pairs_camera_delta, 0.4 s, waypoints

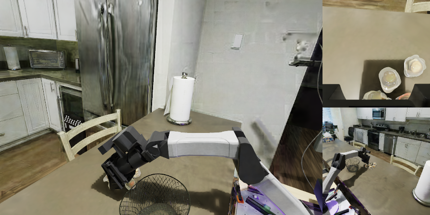R -161 274 597, -72 52 46, 35 -30 89, 35. Camera 499, 7 -93 -35

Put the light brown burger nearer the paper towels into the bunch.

position x=+0 y=+8 z=+8 rotation rx=-0.7 ry=+1.6 rz=-1.3 grip=-4
